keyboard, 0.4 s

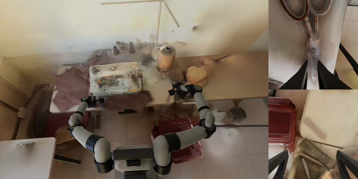R 311 1118 589, -25 96 15, -34 -23 91, 76. L -398 1292 559, 1 100 0, 9 0 -100, 14. Camera 1304, -2 87 49, 100 2 0

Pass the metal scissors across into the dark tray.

R> a39 r1 s17 k2 e2 j8 L> a15 r26 s14 e1 l4 x14
